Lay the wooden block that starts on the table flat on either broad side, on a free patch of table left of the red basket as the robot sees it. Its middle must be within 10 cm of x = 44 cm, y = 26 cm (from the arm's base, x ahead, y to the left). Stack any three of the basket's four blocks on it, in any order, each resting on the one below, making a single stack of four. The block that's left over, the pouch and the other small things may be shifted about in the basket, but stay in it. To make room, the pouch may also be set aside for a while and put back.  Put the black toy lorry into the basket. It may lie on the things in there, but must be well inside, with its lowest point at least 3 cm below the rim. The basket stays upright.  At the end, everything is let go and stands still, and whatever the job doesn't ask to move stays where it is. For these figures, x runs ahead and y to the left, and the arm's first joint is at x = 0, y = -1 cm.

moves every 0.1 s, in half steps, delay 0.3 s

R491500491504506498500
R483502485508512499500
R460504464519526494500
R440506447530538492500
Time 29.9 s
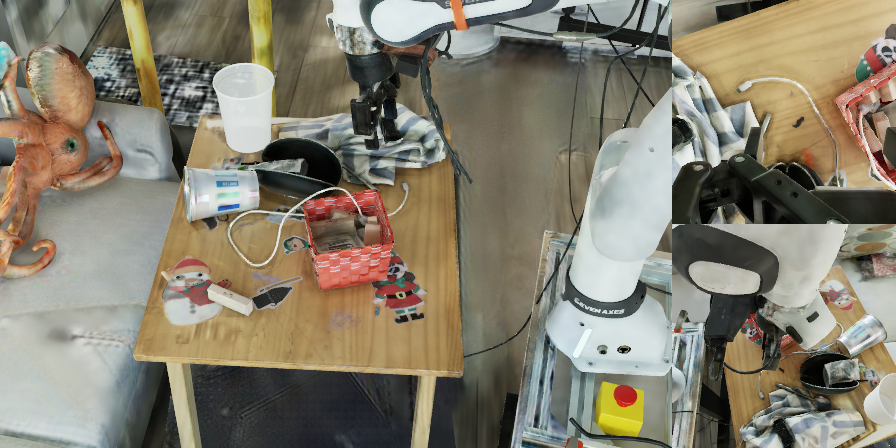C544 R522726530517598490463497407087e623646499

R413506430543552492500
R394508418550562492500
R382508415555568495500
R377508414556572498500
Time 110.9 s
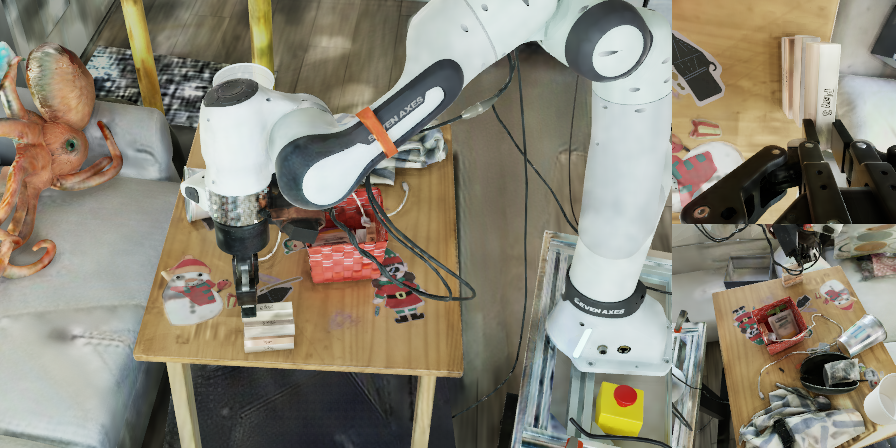C544 R471746455501598482509482402016e582653502

R505498504
R506500502
R506502502
R506502502
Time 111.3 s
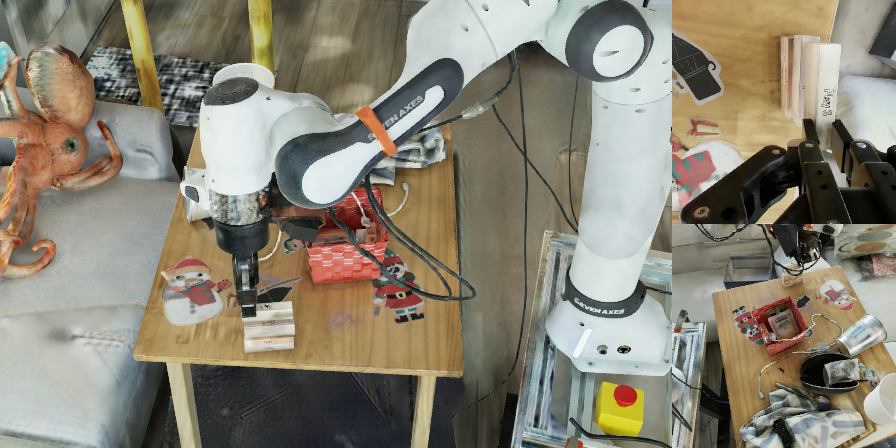C544 R471746455501598481510481402016e582653502

R506504502
R506504502
R503502502
hold
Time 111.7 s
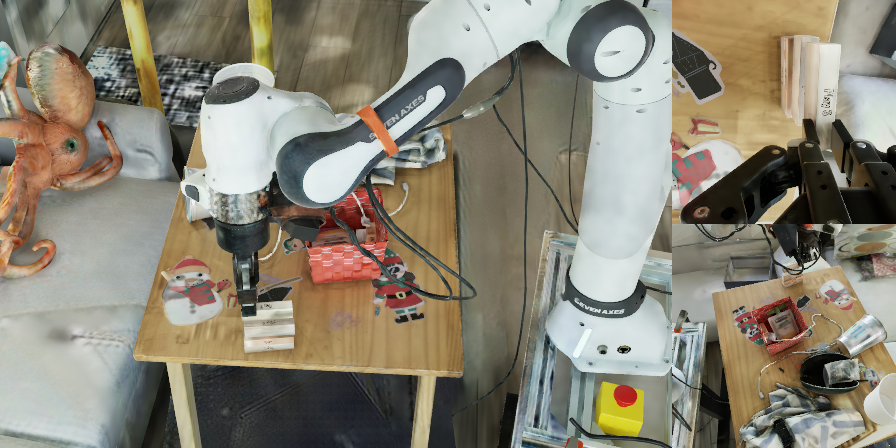C544 R471745455501598481510481402016e582652502

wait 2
R498504499501500498490
R498510499502500494490
R497516498503500492490
R494522498505500489490
R490522497504500491490
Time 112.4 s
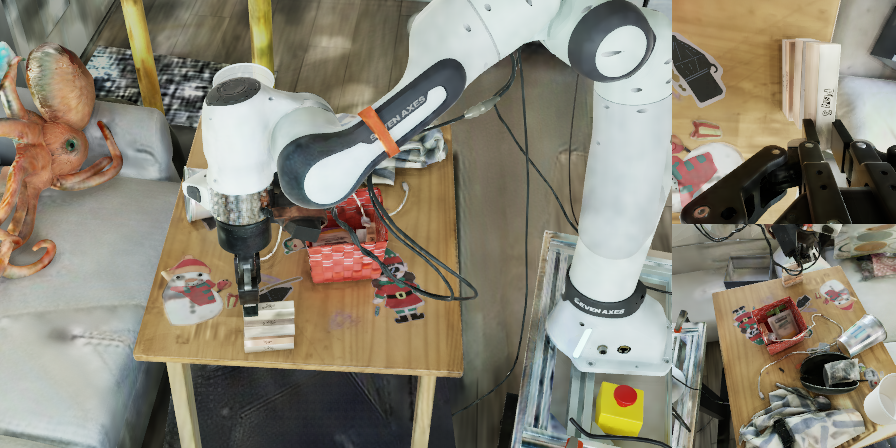C544 R472746455501598482510482402016e583652502

R485520497504500495490
R481514496
R480508498
R480504498
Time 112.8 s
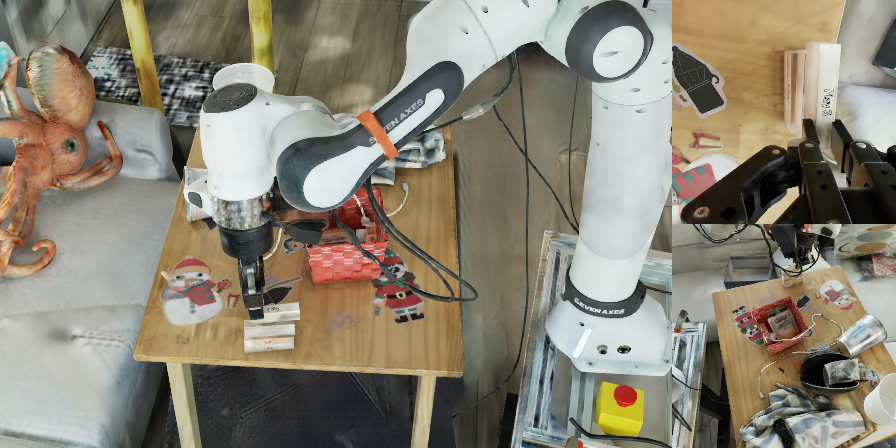C544 R474748456505598483511482402016e582653502

R480504498
R480502498
R482504494
R488504496
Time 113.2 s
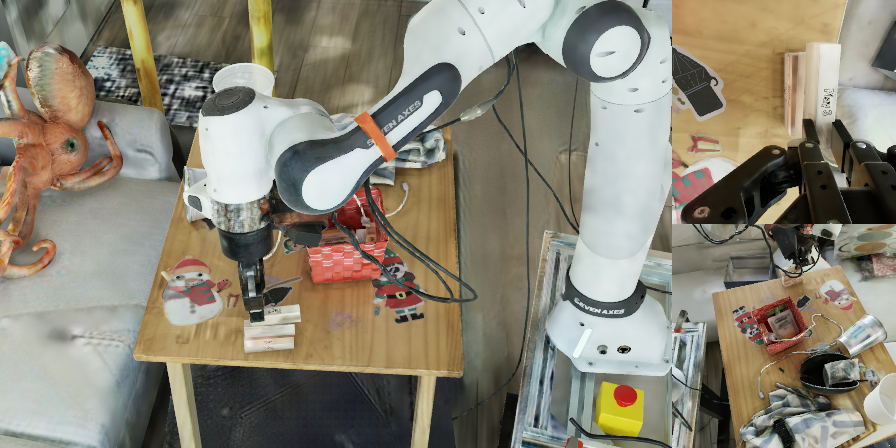C544 R474749456505598483511483402016e581653502

R494502498
hold
hold
hold
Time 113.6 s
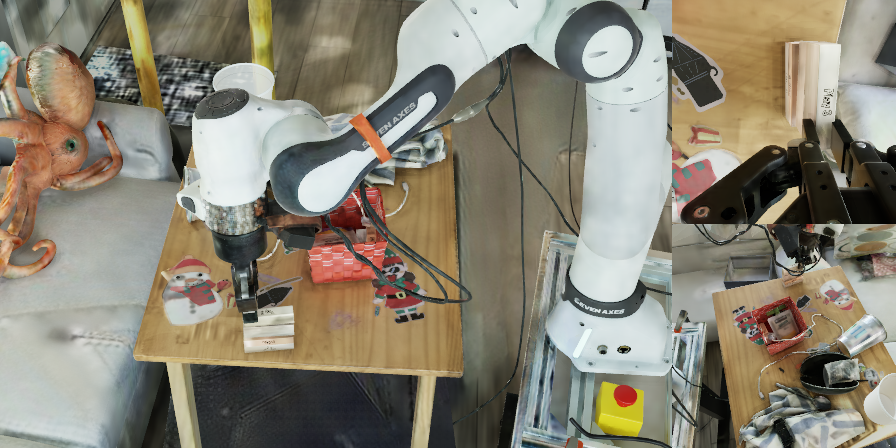C544 R471749455505599484510483402016e579654503

R503502500
R503502500
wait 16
R503502502500500500516
R502502504500500500516
R502502504500500500516
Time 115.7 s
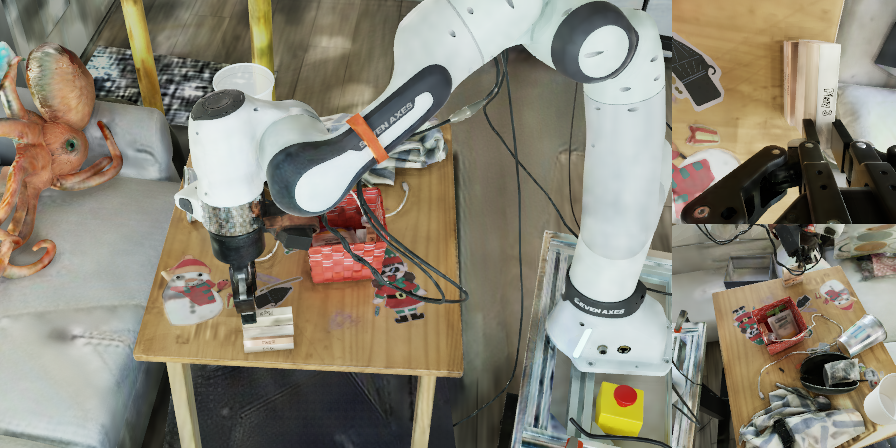C544 R471749455506599484510483402016e578655503

R498496503500500500508
R492490501
R492488501
R491488499
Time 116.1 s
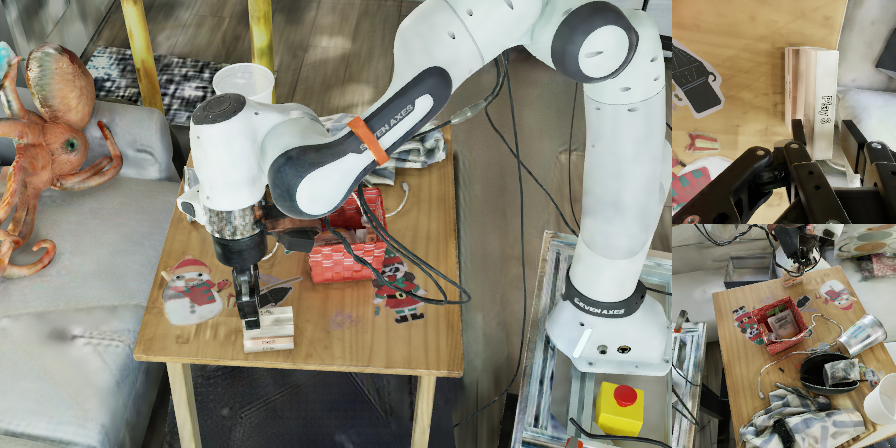C544 R472750455507599484510484402032e578655503

R491488499
R494490498
R497494498
hold
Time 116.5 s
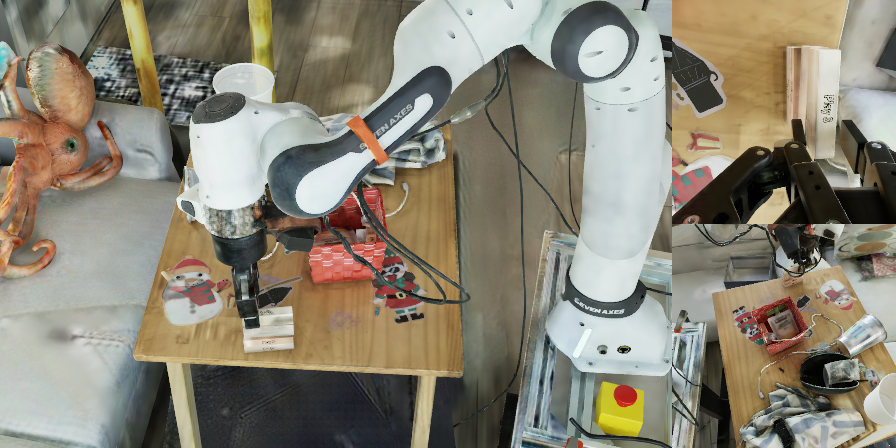C544 R472750455506599484510484402032e578655503

R503492500
R503484500
R506464509501502498500
R512446518501506498500
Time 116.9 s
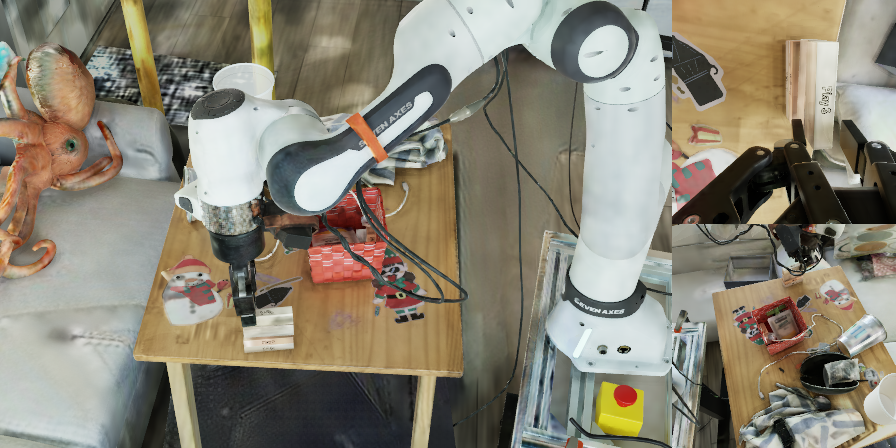C544 R471749455506599484510483402032e578655503

R528430547502518497500
R543420570504528495500
R564430606505544494514
R581442630506554492514
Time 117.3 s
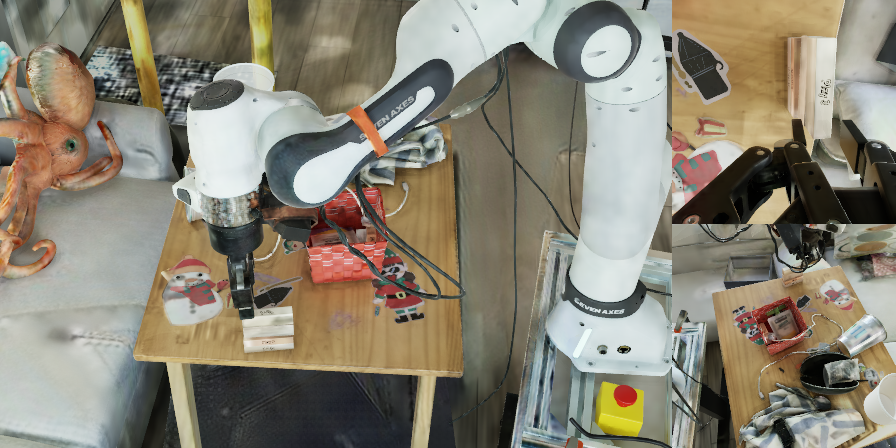C544 R470745457505599485509484402032e580654503

R595466652507562493510
R603484661507568493500
R607498663509570494500
R609504660508570496500
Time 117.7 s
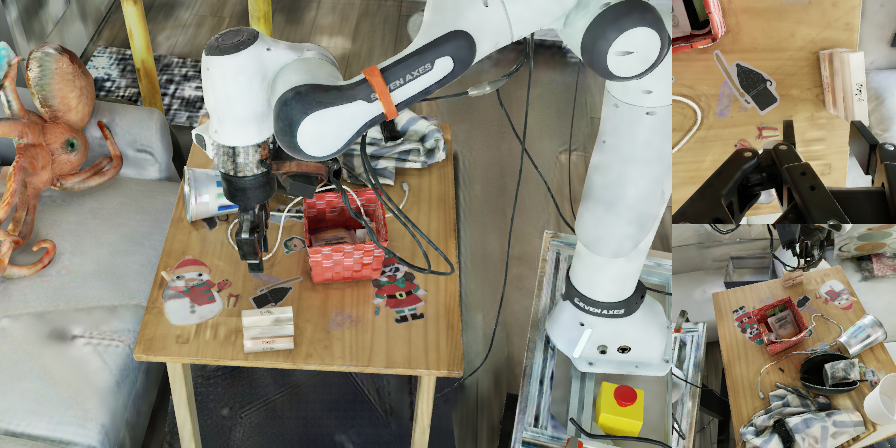C544 R476734472504599487488488401046e590650500

R608508657507570497500
R605508655504570498500
R602506653506570499500
R599506650504572501500
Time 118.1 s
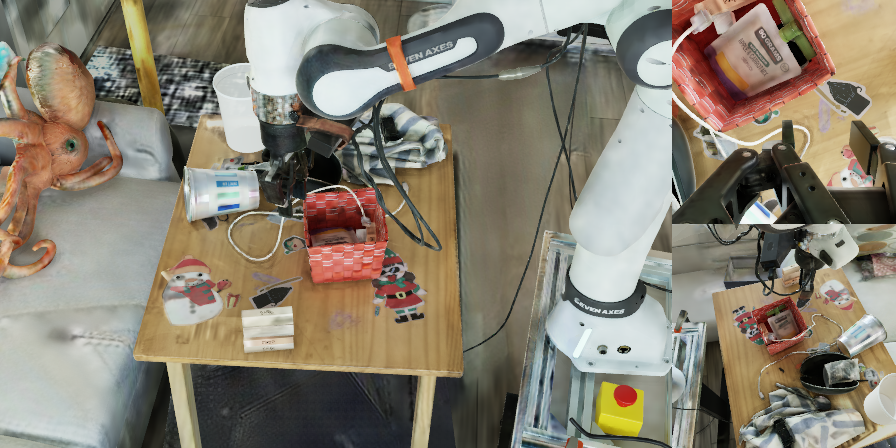C544 R488732499504600492456494410046e603647495

R594506650503570502500
R592508650503570502500e538500485
R587514649505566504500e529500494
R583520649505560504500
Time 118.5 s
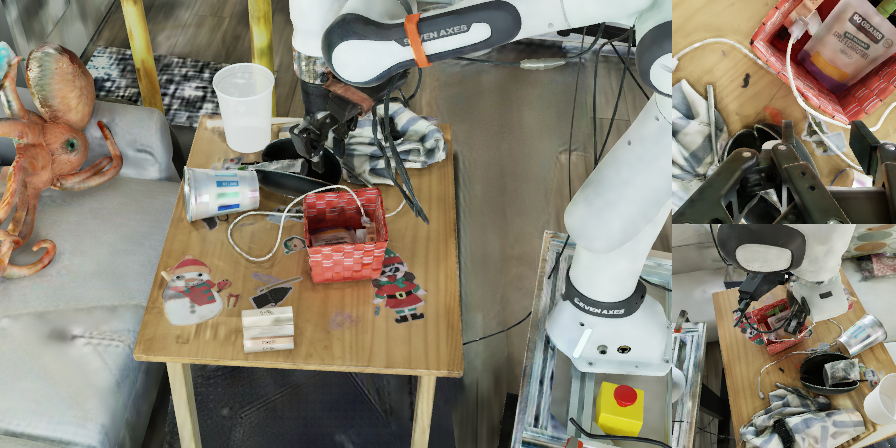C544 R501732525503600495428499431046e611646490

R576534644506552505500
R571542640505544504500
R563548624505536504500
R554548610503530502500
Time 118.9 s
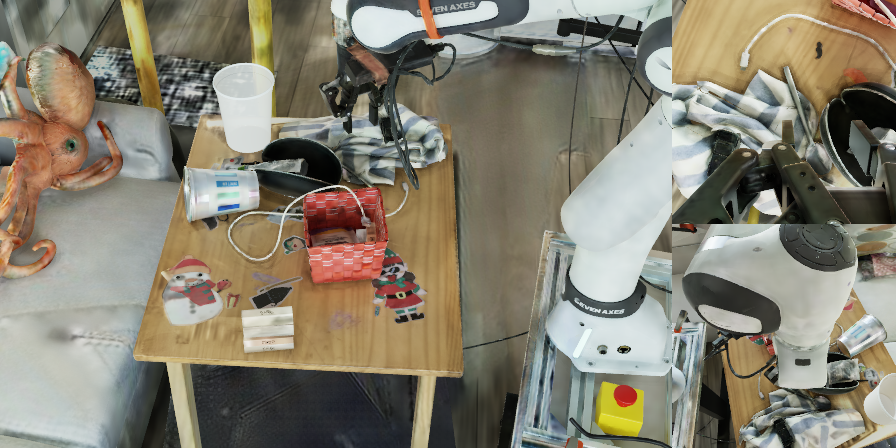C544 R516733552502600497408500461046e614646490

R536542583503522502500
R523536561502516501500
R510526534502510501500
R500520517
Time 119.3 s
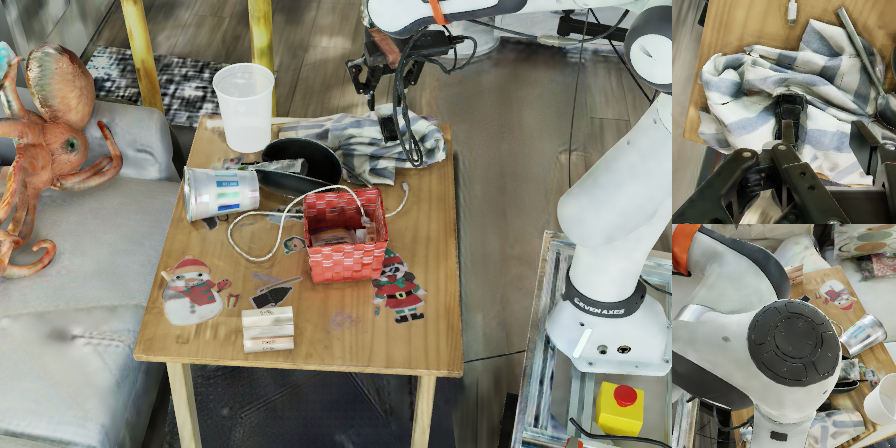C544 R525737568501600499403500476046e614646492

R496514509
R495512506
R496512505
R496512505
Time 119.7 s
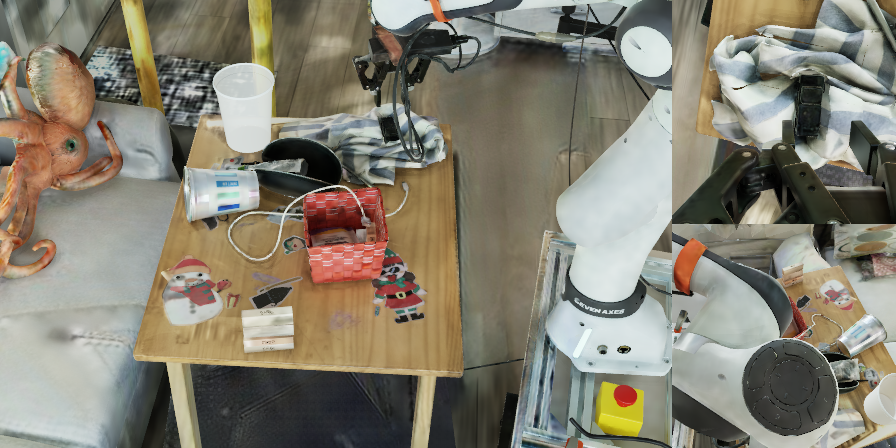C544 R527740573501600499402501480046e613646494

R498512503
R499510502
R499506502
hold
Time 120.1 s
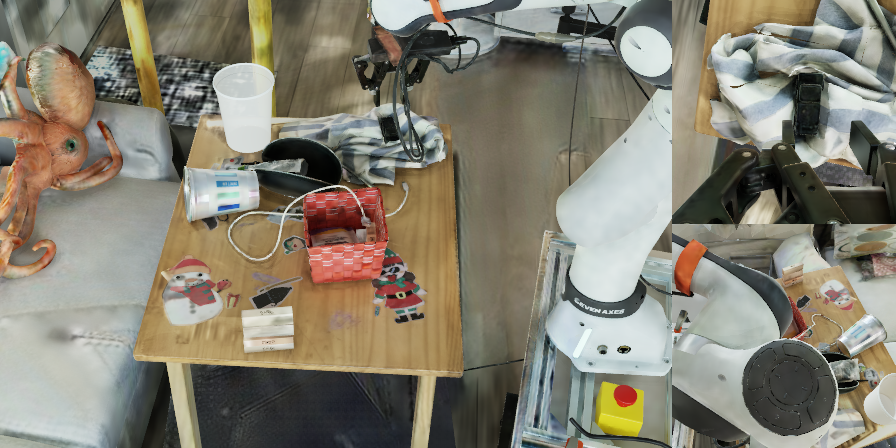C544 R527740573500600500402500481046e613646495

hold
hold
hold
hold
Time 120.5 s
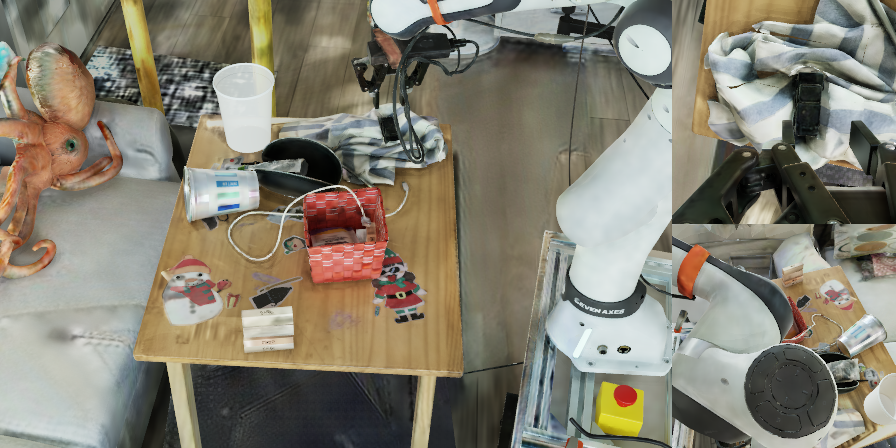C544 R527741574500600500402500481046e612646495

hold
R501508498
R501518498
R505544496
R506566495500498500500
R506574495
R506574495
R505560496
R501548498
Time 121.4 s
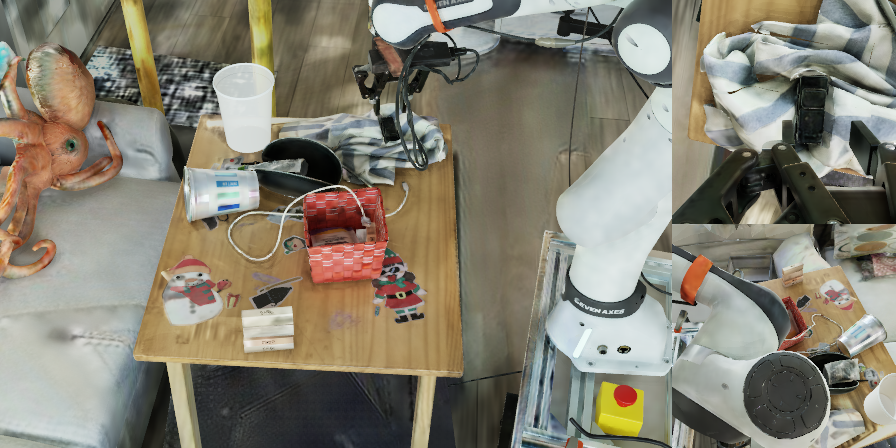C544 R527747574500600500402500481046e612646496

R501532498
R498522499
R500514497
R500510497
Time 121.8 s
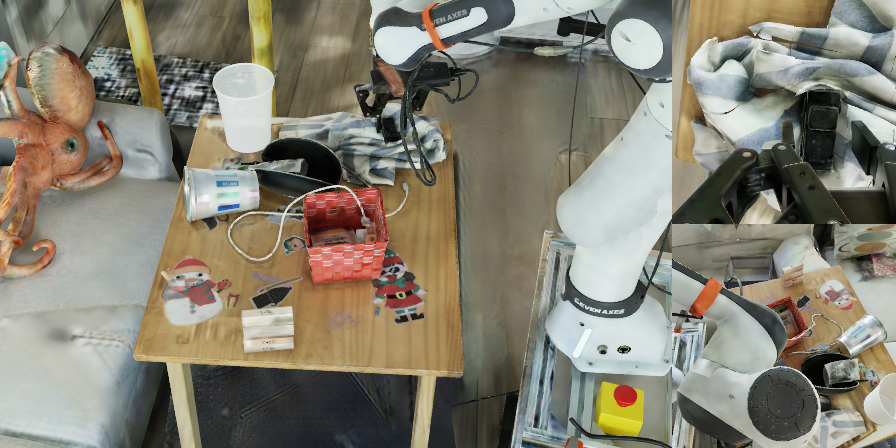C544 R528756573500600500402500481046e610646498

R500508497500498500460
R500506497500498500460
R500506497500498500460
R500504500500498500468
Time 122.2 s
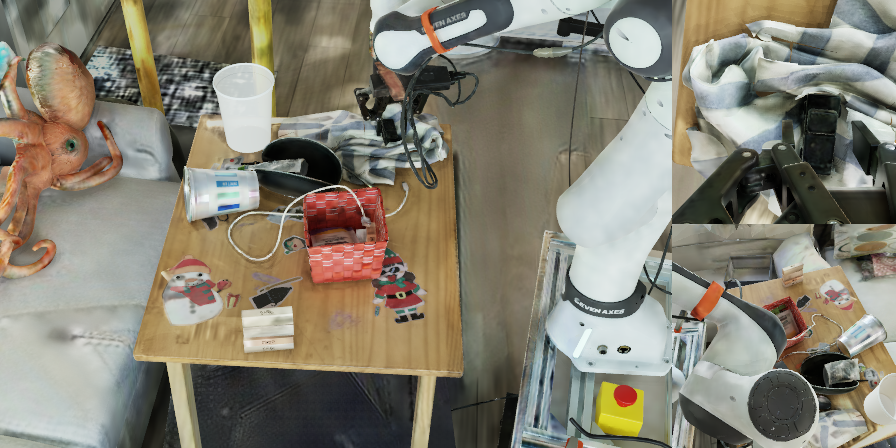C544 R528757573500600500402500481044e610646499

R500502500500498500474
R500502500500498500475
R500502500500498500475
hold
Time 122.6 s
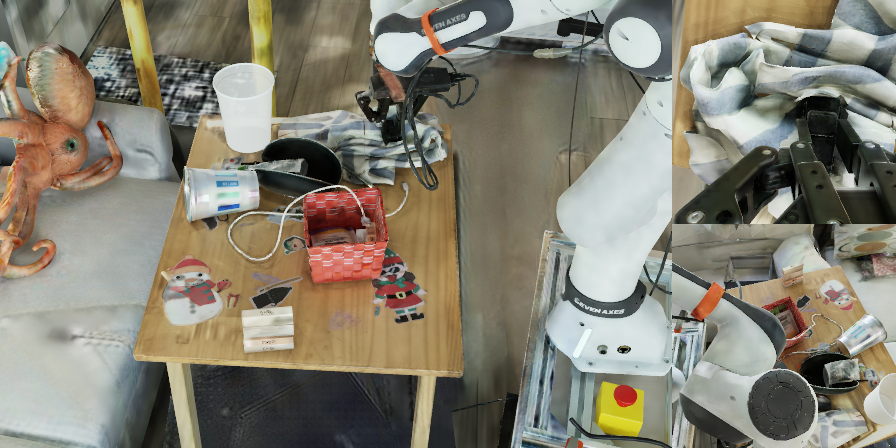C544 R528758573500600500402500480026e610646499

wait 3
R500488500
R500476500
R500448500
R500420500
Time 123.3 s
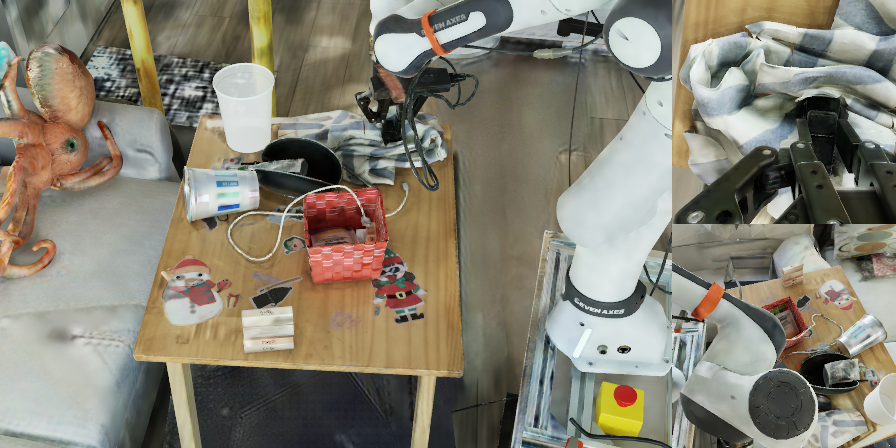C544 R528758573500600500402500480026e610646499

R503412500
R504414498
R508436496
R509458494
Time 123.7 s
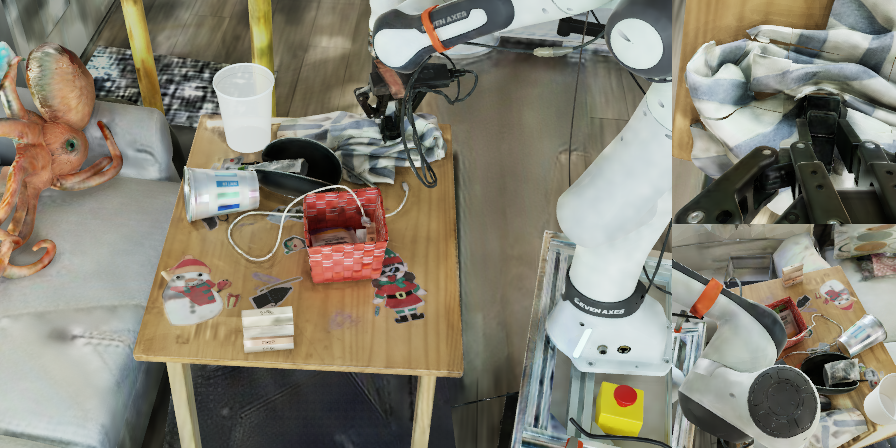C544 R527754574499600501402500479026e610646498

R509474494494502498490
R508480496494502498490
R508482496494502498490
R506482499
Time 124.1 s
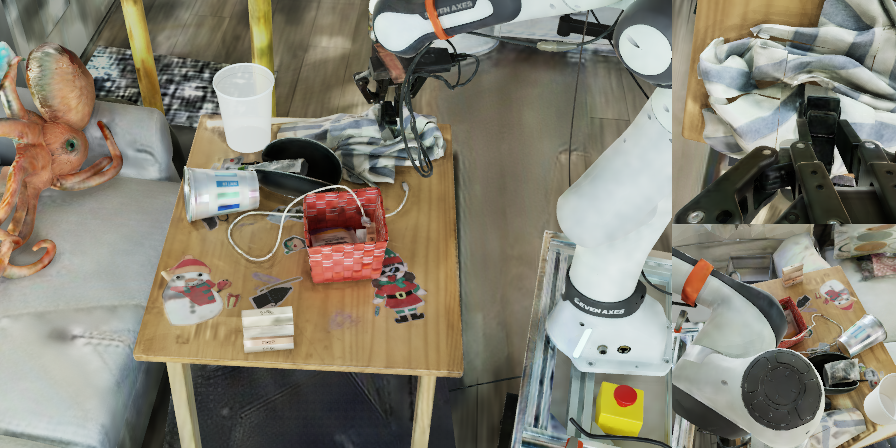C544 R527747574499600502402500479026e612646495

R503486500
R501492498
R500496497
hold
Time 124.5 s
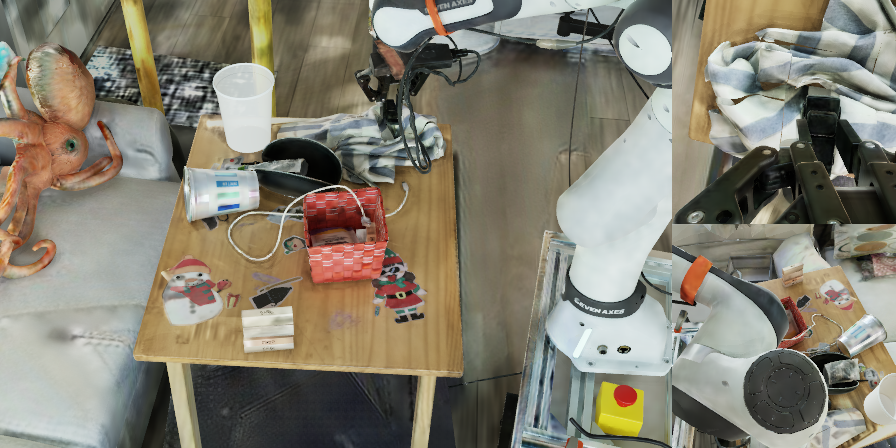C544 R528745574501600500402501479025e612646495

hold
hold
hold
hold
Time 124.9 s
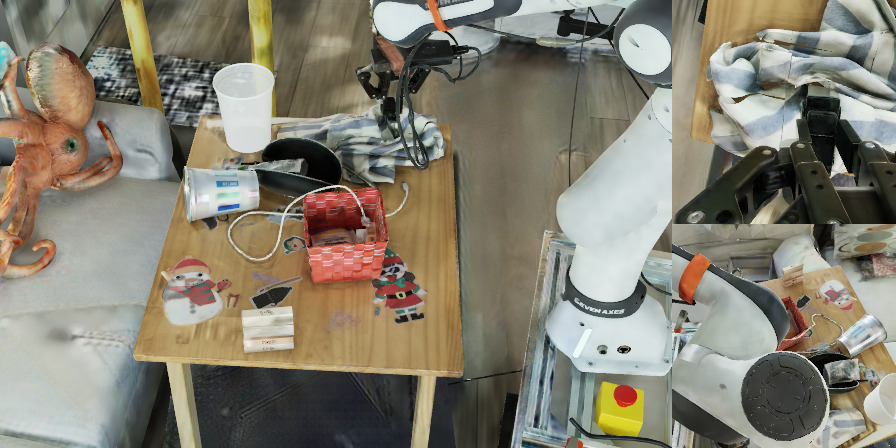C544 R528745573500600499402500480025e612646495

R496492485
R491482471497502500490
R477456436496504499490
R463432404494504498490
R449420377494506498490
R443420360494508498490
R443442350491512499490
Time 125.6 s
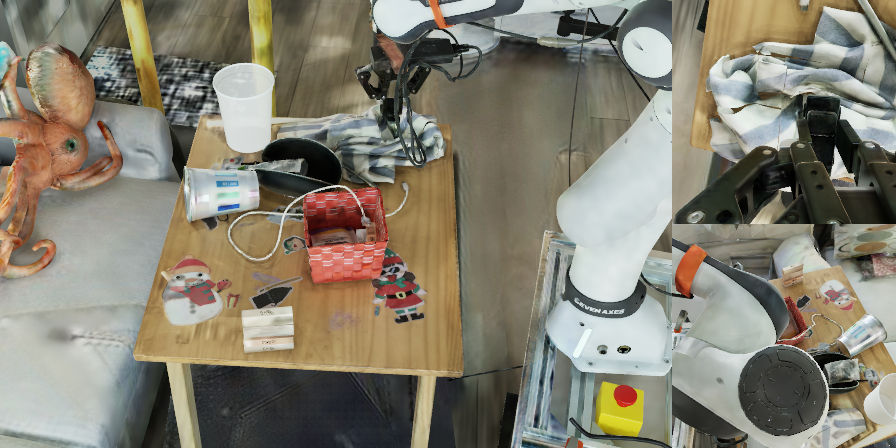C544 R527742569500600496402499480025e613646493

R444466346490512497490
R442486345488514496490
R442498345489514495490
R440502343489514495490
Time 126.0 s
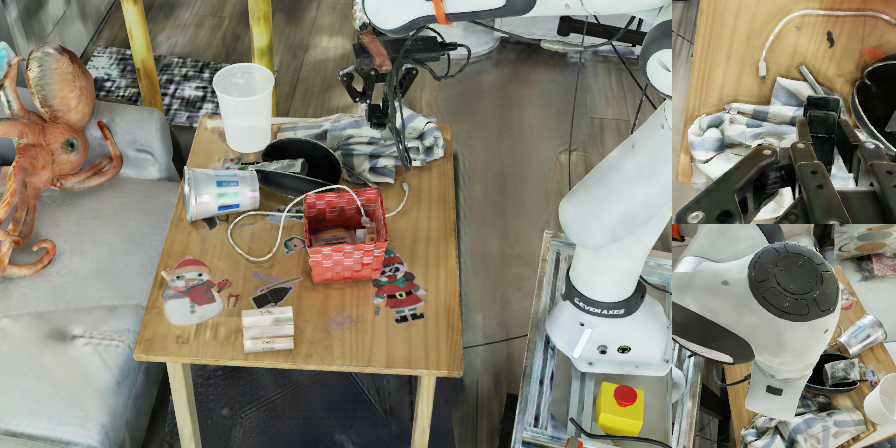C544 R518730545500600490402498482025e617646487

R439502342489514495490
R444510359489512495490
R448520374489512495490
R459548416492510494490
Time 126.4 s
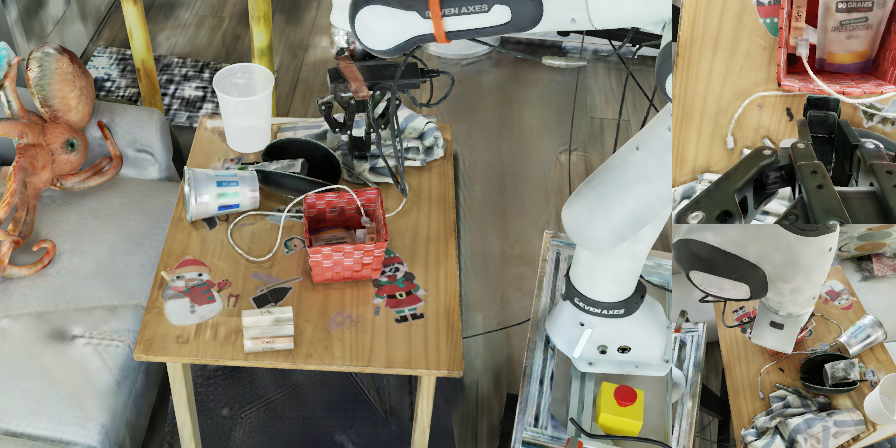C544 R511729523500599485401498486025e618647484

R466572451494510495490
R471594482497508498490
R477610498498508499490
R484606501500508500490
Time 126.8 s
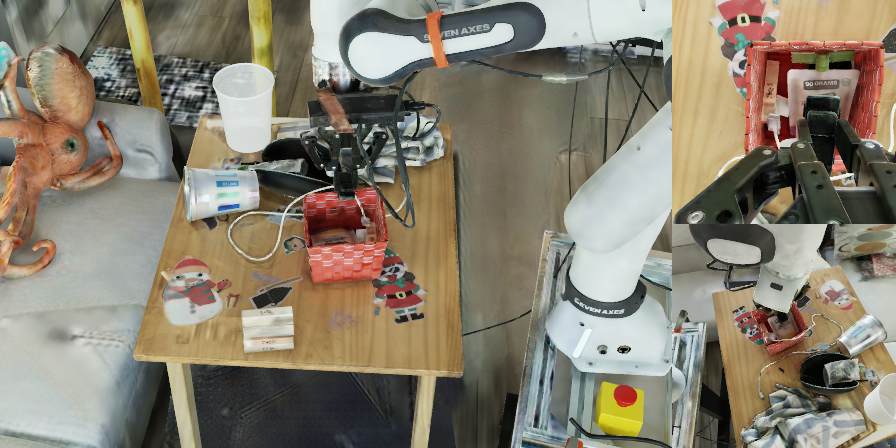C544 R505732504502598480401500488025e617647484

R487594501502508501490
R488572499502506501490
R488556496503504502490
R489540495503504502490
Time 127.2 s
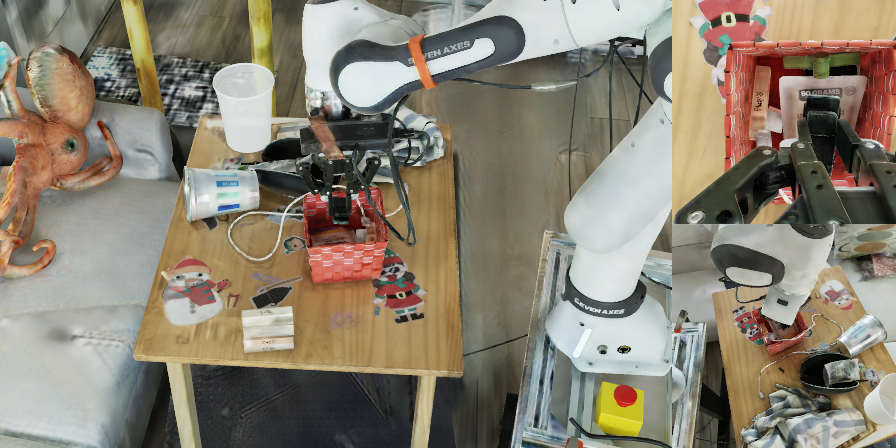C544 R504744504503598478401501489025e613646487

R489532495503504502490
R491524496503504502490
R490520497503504502490
R490518497503504502490
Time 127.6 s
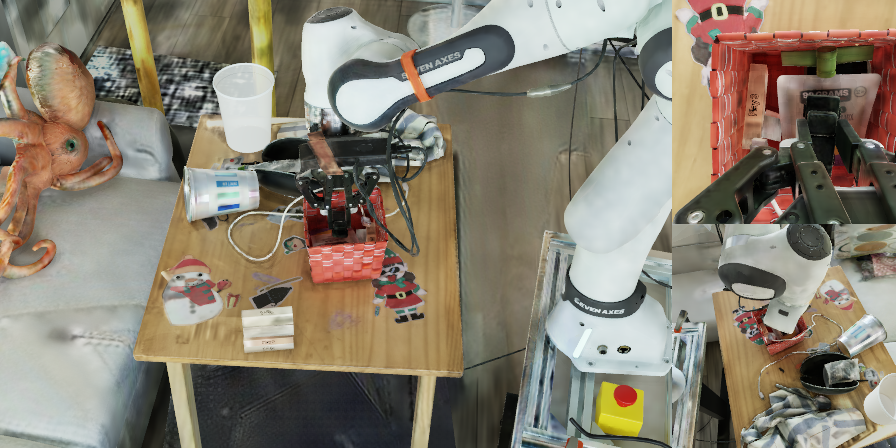C544 R504751504504597478401501490025e611646489

R490518497503504502490
R490518497503504502519
R490518497503504502519
R494516495503504502519
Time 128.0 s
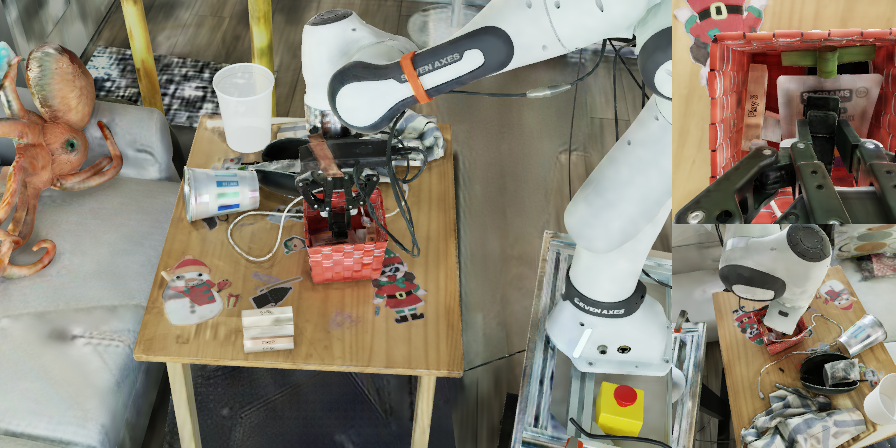C544 R504751504504597478401501490025e610646489

R496512495502504501511
R500506497
hold
hold
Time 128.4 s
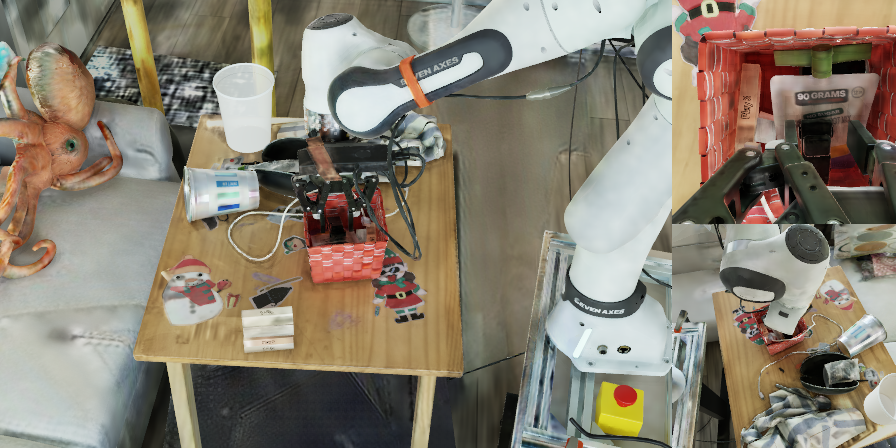C544 R503753504502598478400500491044e610646490

hold
hold
hold
hold
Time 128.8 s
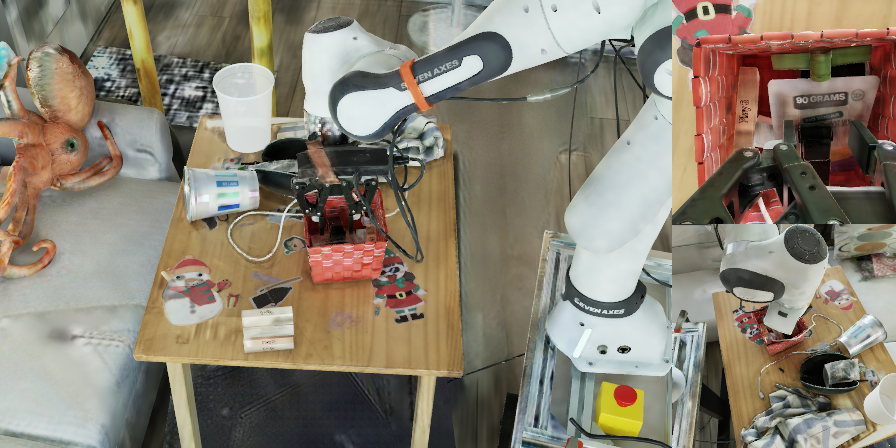C544 R503754504502598479400500492044e610646490

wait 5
R500488503
R500480503
R500454503
R502430501
R509400504507498497500
R514378508514498498500
R524374515526498499500
R532380523533500499500
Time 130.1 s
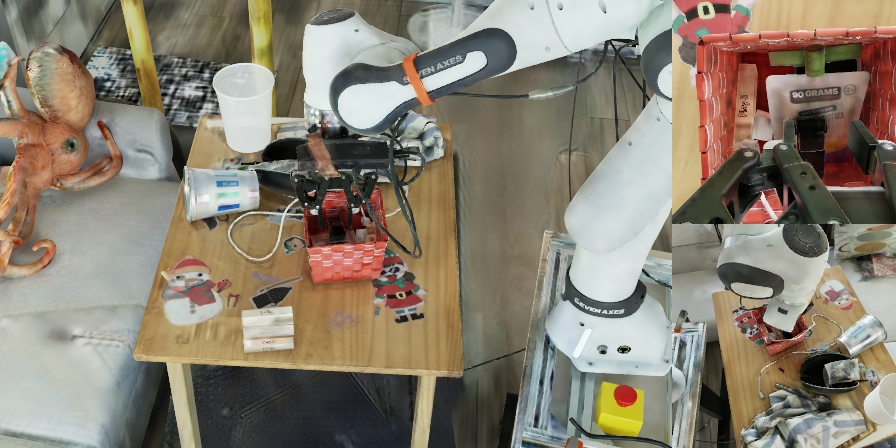C544 R502749505500598479400499492044e612646488

R535406523531500498500
R535432520527500497500
R527462514518500496500
R517482510509500494500
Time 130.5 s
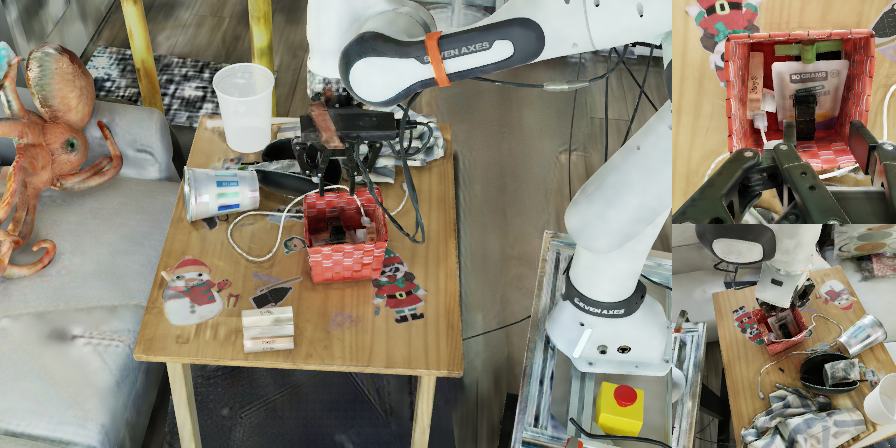C544 R503732506498599490400498492044e618647482

R513494507505500494500
R511500505503500492500
R509502504503500492500
R509502504503500492500
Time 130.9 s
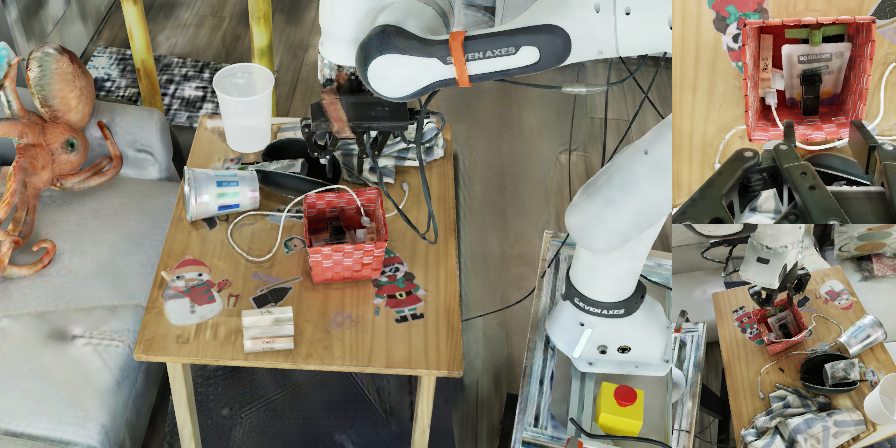C544 R506725508497600498400496492044e623649478

R506500502502500494500
hold
hold
R496498502
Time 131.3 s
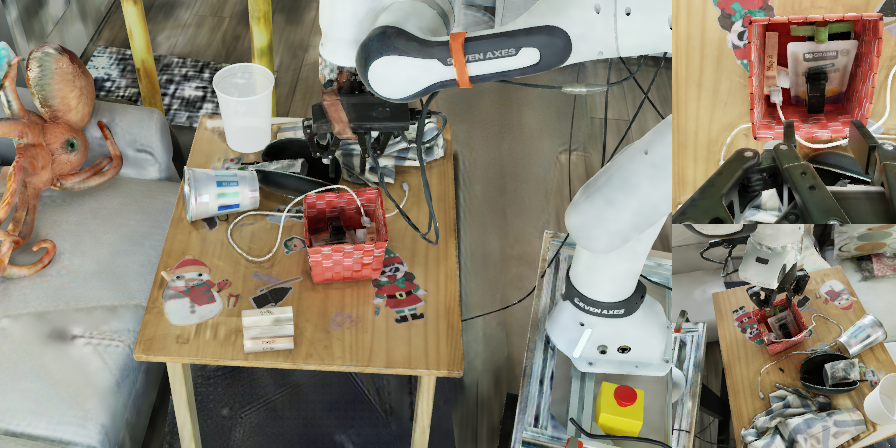C544 R507726508498600499400498492044e623649478

R495498504
R495498504
R496500502
hold
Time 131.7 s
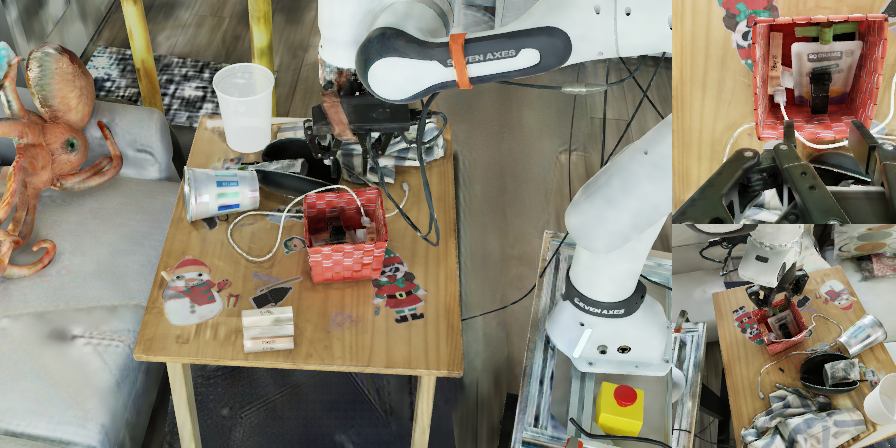C544 R507726508500600500400500492044e623649478

hold
hold
hold
hold
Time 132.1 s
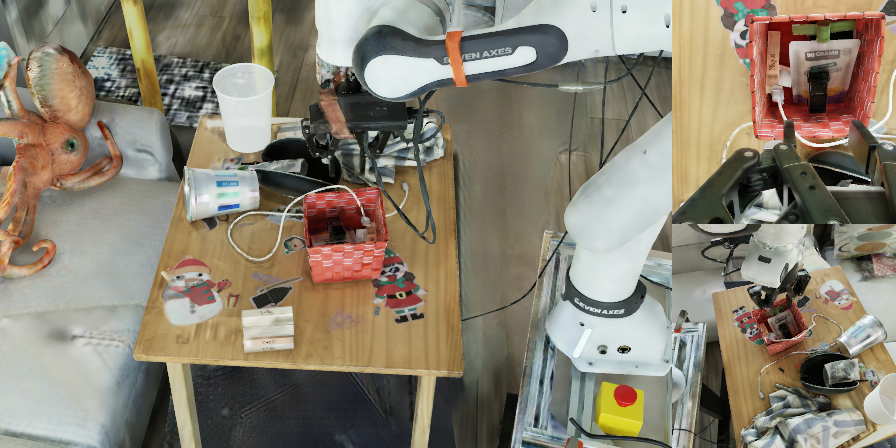C544 R507726509500600500400500492044e622649478

hold
hold
hold
hold
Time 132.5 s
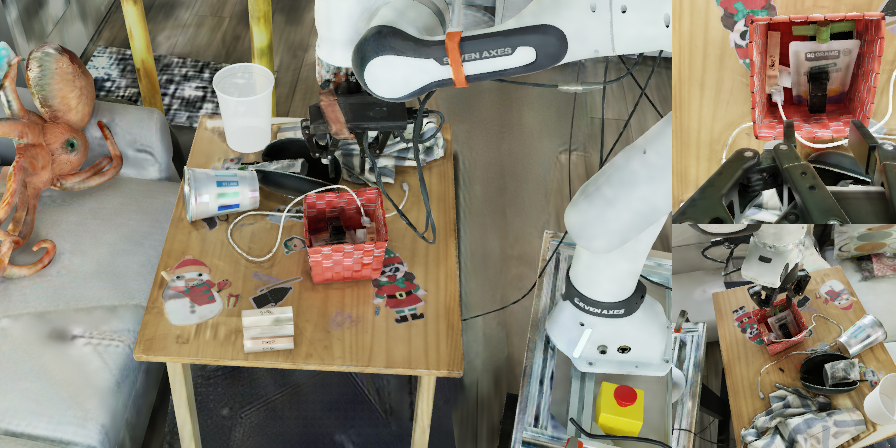C544 R507726509500600500400500492044e622649478

hold
hold
hold
hold
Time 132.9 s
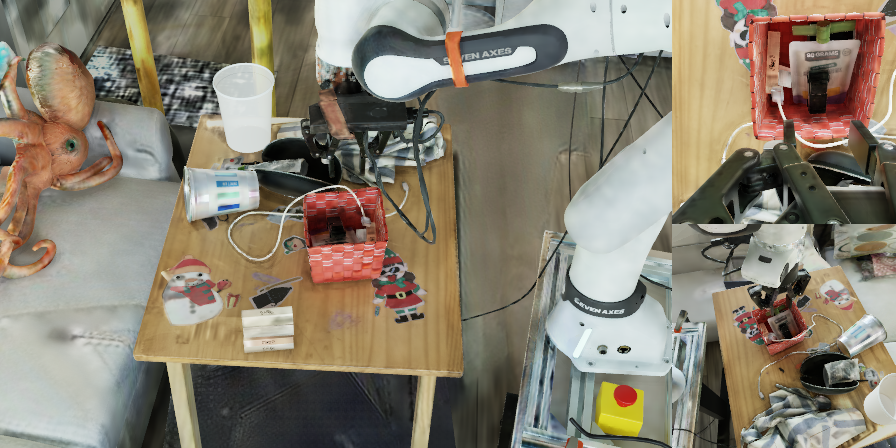C544 R507726509500600500400500492044e622649478

hold
hold
hold
hold
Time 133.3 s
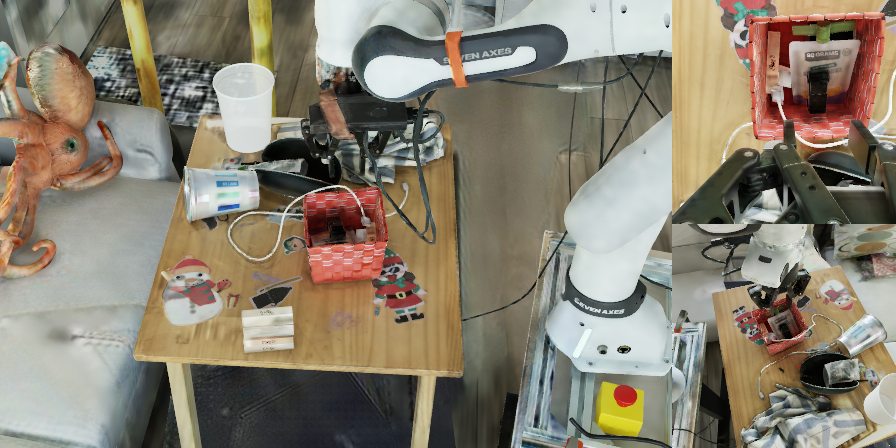C544 R507726509500600500400500492044e622649478

done
